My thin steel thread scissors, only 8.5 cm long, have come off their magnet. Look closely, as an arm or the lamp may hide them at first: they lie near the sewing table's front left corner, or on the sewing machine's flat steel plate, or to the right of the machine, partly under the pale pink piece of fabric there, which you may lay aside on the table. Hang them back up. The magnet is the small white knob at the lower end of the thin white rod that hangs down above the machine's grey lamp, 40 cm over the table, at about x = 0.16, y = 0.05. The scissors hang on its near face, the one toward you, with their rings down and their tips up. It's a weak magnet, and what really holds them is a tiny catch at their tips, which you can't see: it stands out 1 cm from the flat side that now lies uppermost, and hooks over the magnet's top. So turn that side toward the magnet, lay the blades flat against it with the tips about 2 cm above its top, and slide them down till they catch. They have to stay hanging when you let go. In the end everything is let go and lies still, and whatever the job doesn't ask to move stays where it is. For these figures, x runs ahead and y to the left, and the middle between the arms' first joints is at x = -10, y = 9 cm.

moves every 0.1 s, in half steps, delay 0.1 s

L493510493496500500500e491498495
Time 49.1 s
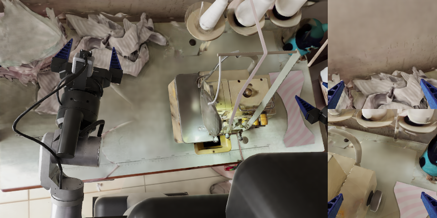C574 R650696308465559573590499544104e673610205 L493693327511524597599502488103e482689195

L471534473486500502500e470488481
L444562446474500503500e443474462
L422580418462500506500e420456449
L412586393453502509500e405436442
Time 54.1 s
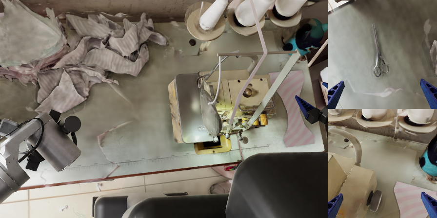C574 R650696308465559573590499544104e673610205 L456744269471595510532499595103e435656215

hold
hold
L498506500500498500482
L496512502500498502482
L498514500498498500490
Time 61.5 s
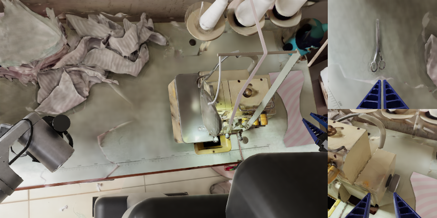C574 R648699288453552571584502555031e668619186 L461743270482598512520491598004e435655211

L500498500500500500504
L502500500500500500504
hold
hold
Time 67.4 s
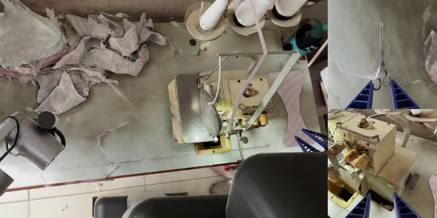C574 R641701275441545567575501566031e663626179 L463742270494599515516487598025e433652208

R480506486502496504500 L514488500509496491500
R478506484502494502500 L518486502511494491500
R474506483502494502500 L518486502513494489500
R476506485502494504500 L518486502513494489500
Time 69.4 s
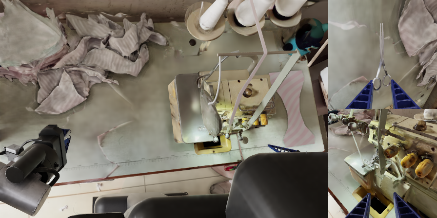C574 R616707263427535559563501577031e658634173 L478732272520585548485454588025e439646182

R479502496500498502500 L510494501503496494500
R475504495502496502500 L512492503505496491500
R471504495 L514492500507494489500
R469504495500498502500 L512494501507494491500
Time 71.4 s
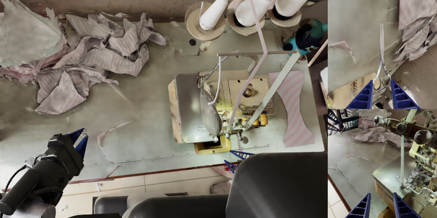C574 R590712259420529552555500584031e655643173 L489726273534567566456449574025e445645172

R476504499500498502500 L510494499503496492500
R470502499 L512498497503496490500
R472504499500498502500 L512498499503494490500
R470502497500496502500 L512498497503494492500
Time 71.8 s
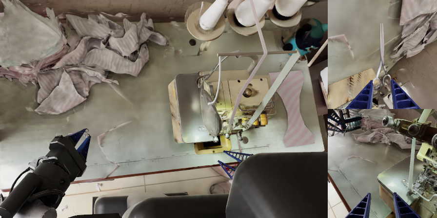C574 R585713258419528551553500585031e654645174 L491725273536563569450450571025e445645172

R470502497 L512494499503496492500
R480500498 L508498497501498494500
R480500498502498502500 L508498499501496494500
R474502501 L512496499503496490500
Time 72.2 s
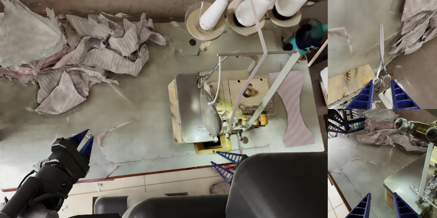C574 R580713258418527550552500586031e654647175 L493724273537560571446452569025e444644172

R472504499500498502500 L514496498503494490500
R470502499 L514498496501496492500e496500504
R470502499500496502500 L514494498503496490500e491498511
R470502499 L514494498503496490500
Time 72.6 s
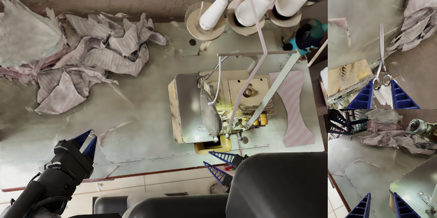C574 R573714258416526548550500587031e654650176 L496722272538555574439455565025e444644173

R482502500 L510500499501496494500
R480500500500498502500 L510498499501496492500
R474502501 L512496499503496490500e490498515
R470502499500498502500 L514496498503496490500
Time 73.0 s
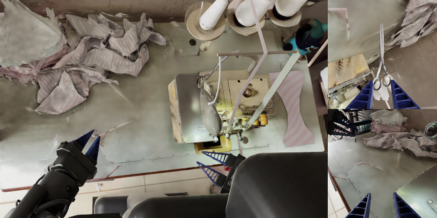C574 R569715258415525547549500587031e654653178 L498722272539551576434458562025e443644175

R470500499 L514496498501496490500
R470502501500498502500 L514494498501496490500
R472502499502496502500 L512496499503496490500
R472504499 L514496498503494490500
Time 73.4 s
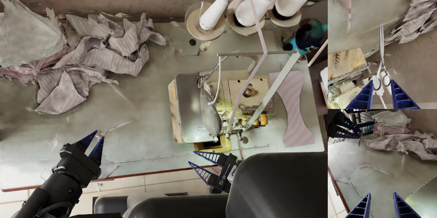C574 R563716257414524546547500588031e653656179 L500721272540548578429462560025e442644176

R472504501500498502500 L514496496503494490500
R470502501 L516492498503496488500e499506506
R472504501500498502500 L516496498501496488500
R472502501 L514494498503494488500
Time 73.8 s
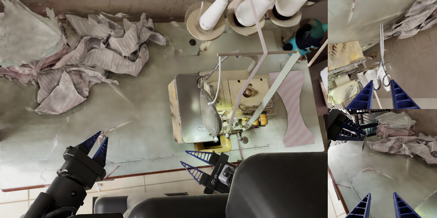C574 R557716258413523544545499589031e652659182 L503719272541543581424467556025e442646177

R478504502 L512496499501496490500
R476502501500498502500 L514496496501496490500
R474504501500496502500 L516492498503494488500
R472504503 L518494496502494486500
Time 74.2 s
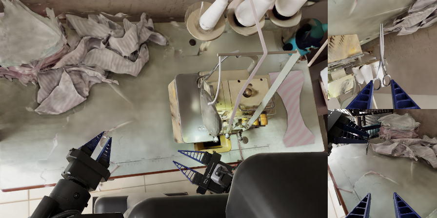C574 R552717258412522543544499590031e651663184 L505718271541539583420473553025e442648177

R472504503500498502500 L518494498500496486500
R470504501 L518494498501496488500
R472504503500496502500 L520490498502494486500
R472502503 L522492496502494484500
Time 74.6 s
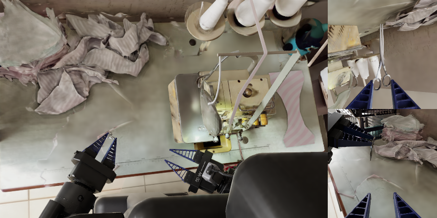C574 R546718259411521541542499591031e650667188 L509717271541534585415480549025e444650177

R472504505500496500500 L522492496500494484500
R472504503 L520492498500494484500
R482504502 L514492498501496488500
R484504502500498502500 L516492496501496488500
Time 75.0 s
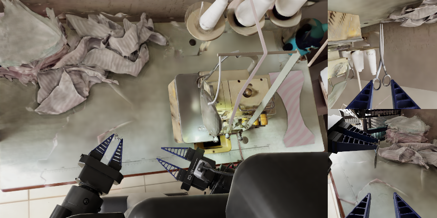C574 R540718260410520539540499592031e650671194 L513715270541528587411491545025e446653176

R482504504 L520490496500494486500
R483504506500498502500 L520492496500494484500
R482502504 L518492498500496486500
R484502504500496502500 L516494498501496488500
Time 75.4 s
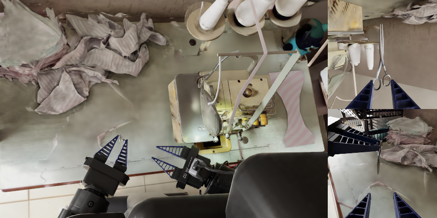C574 R537719261410519538539499592031e648673196 L516713269540524588409500541025e448656176

R490502501 L510494499501496492500
R494502505 L510496497501498494500
R494502505 L512494497501498492500
R494502503 L512494499499498490500
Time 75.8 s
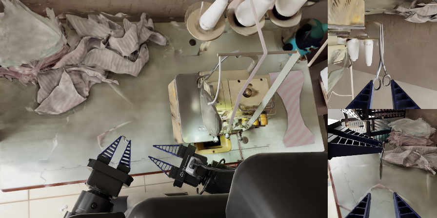C574 R535719261409518537537499593031e648674198 L518712268539521590408505539025e449657175

R496502502 L510494499499498492500
R496502502500498500500 L510494499501498492500
R494502503 L510494499501498492500
R494502503 L510496499499498494500
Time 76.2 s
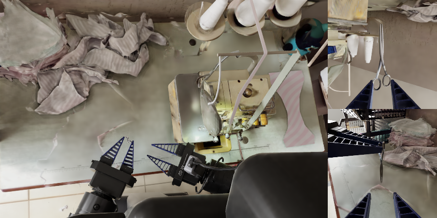C574 R534720262409518536537499593031e647675200 L520711268539519590408510538025e450658175

R496500502 L508496499
R498500502 L508496499499498494500
R498502500 L508496499499498494500
R498502500498498502500 L506496499
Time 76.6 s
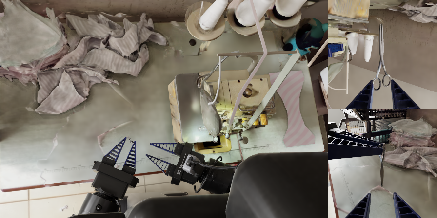C574 R533720262408518536536499593031e647676201 L521711268539518590408513537025e451659175

R498502502 L506496499502500496500
R501502506 L508496499501498494500
L508496499
R498500502 L508496499499498494500
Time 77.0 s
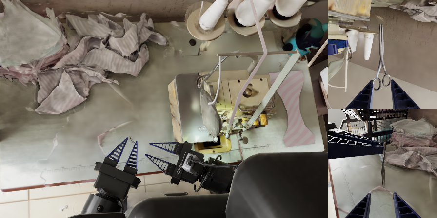C574 R533720263408518535535500594031e647676201 L522710268538517591408516536025e452660175

R498500504 L508496497499498494500
L508496499499500494500
R498502502 L506496499
L504498500
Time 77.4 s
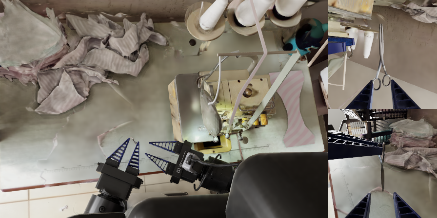C574 R533720263408517535535500594031e647676202 L523709267538516591408519535025e453661174

hold
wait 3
R492502503
R485502506
R483502506
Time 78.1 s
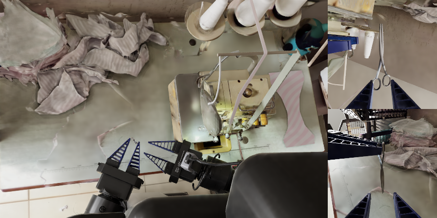C574 R531720264408518535536500593031e646677203 L523709267538516591408519535025e453661175

R485502506
R487504506
R486502504
R490502503
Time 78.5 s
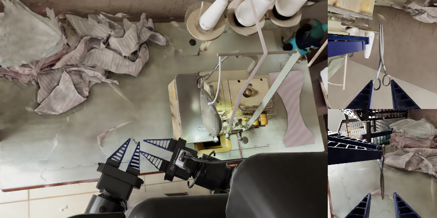C574 R528721265408517535536500593031e645679206 L523709267538516591408519535025e453661175

R490502503
R490502503
R490500503498500502500
R492502503
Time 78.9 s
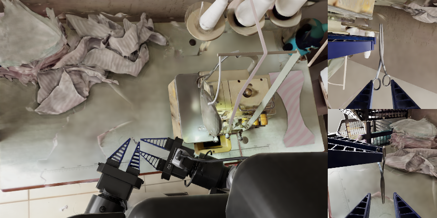C574 R526721266408517535535501593031e644680208 L523709267538516591408520535025e453661175

R494502505
R494502503
R494500503
R494500503
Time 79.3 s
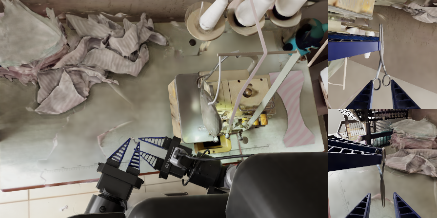C574 R525721266408517535536501593031e643681209 L523709267538516591408520535025e453661175

R494502503
R494502501
R494502501
R494500503
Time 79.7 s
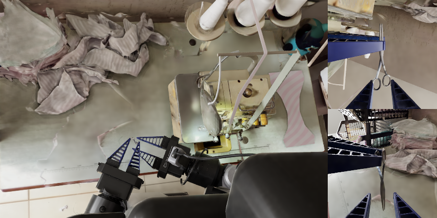C574 R524722267408517535536501593031e642681210 L523709267538516591408520535025e453661175

R494500503
R494502503
R494502503
R496500500
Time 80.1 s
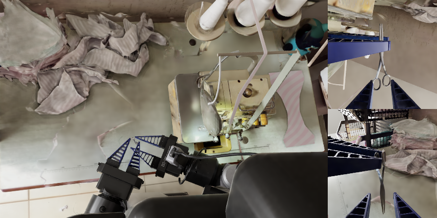C574 R523722267408517535536501593031e642682212 L523709267538516591408520535025e453661175

R498500500498500500469
R500500500498500500469
R502500500500500500484
hold
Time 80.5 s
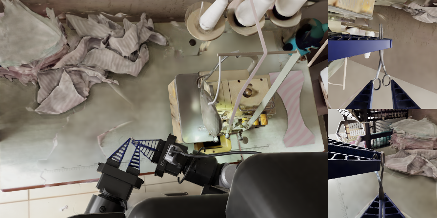C574 R522722268408517535536502593004e642682213 L523709267538516591408520535025e453661175

hold
hold
hold
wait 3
L498500500502498500522
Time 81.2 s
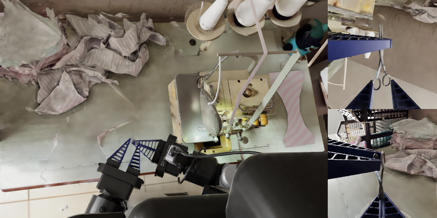C574 R522722267408517535536502593003e642682212 L524709267538516591408520535025e453661175

L498500500502498500522
L502502498498500498514
hold
hold
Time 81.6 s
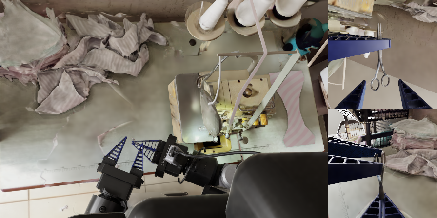C574 R522722267408517535536502593003e642682212 L523709267538515591408520535046e453661174

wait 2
L497494492
L492488485
L492486483
L494488485
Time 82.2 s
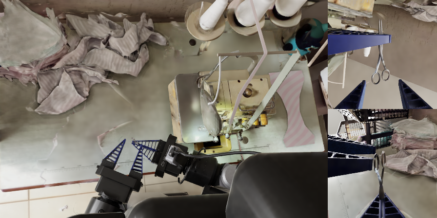C574 R522722267408517535536502593003e642682212 L522708265538516591408520534046e452659174

L497492490
L497494492
L497492490
L497492488
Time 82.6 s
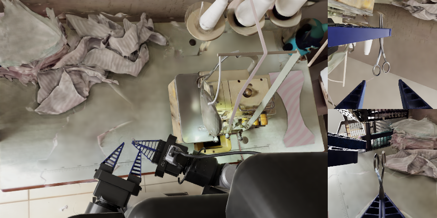C574 R522722267408517535536502593003e642682212 L521706263538516591408520534046e450656173

L497492488
L497492490
L497492492
L497494494
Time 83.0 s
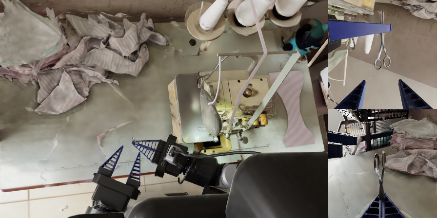C574 R522722267408517535536502593003e642682212 L521705261538516591408520534046e450654172

L497494494
L497494494
L498496496
L500498496
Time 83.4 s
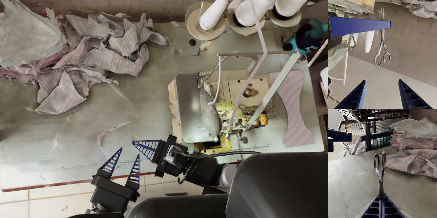C574 R522722267408517535536502593003e642682212 L520704260538516591408520534046e449653172

L500496496
L497496494
L497496494
L500496496
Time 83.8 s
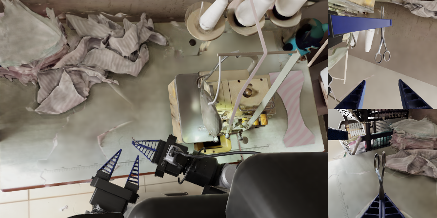C574 R522722267408517535536502593003e642682212 L520703259538516591408520534046e449652172

L500496496
L498494496
L497496494
L497496494
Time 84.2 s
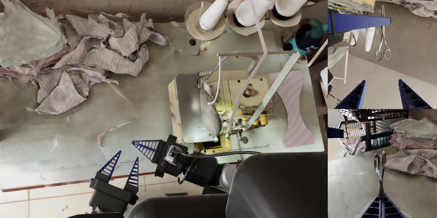C574 R522722267408517535536502593003e642682212 L519703258538516591408520534046e448651172

L497496494
L500496498
hold
hold
